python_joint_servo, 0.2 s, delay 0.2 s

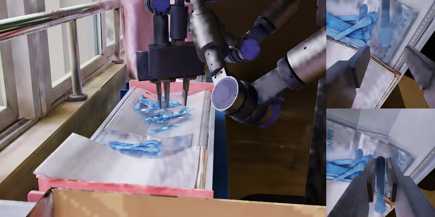R joints 142 -108 -85 -66 -8 117 87, 473 -46 91, -5 10 -99, -91 -42 0, 13. L joints 40 100 -49 -86 -33 118 -7, 425 56 131, 3 -11 -99, -90 -43 2, 44. Camera 316 1157 471, 12 -94 -31, -99 -13 0
right.servo_j([2.475, -1.878, -1.475, -1.147, -0.139, 2.041, 1.527])
right.gripper.move(0.013)
left.servo_j([0.697, 1.737, -0.857, -1.498, -0.574, 2.067, -0.124])
left.gripper.move(0.044)

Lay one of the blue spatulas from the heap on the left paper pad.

right.servo_j([2.476, -1.880, -1.479, -1.145, -0.138, 2.046, 1.531])
right.gripper.move(0.007)
left.servo_j([0.702, 1.736, -0.846, -1.479, -0.571, 2.042, -0.112])
left.gripper.move(0.043)
